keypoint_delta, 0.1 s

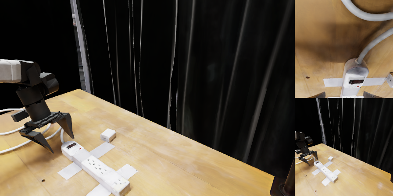R -266 391 485, 30 95 -11, 53 -7 84, 74. Camera 456, 0 43 90, 100 -1 0

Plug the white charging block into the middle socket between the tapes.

R535453497479523590521474538
